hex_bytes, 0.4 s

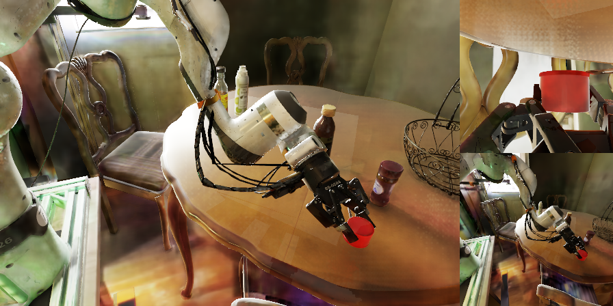R 263 413 354, 47 47 -75, 85 -3 52, 50. Camera 483, 1 55 84, 100 -1 0

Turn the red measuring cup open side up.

8007FE8047F980E7F2E39
